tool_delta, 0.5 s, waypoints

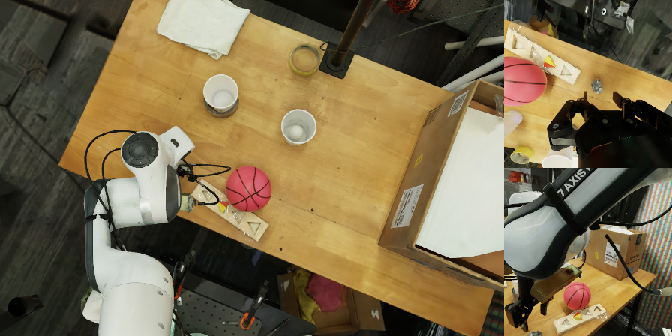R -208 1272 154, 0 100 -1, -100 0 7, 60. Camera 1361, 0 99 13, 100 0 0

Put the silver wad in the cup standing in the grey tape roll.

R501501555499500485501
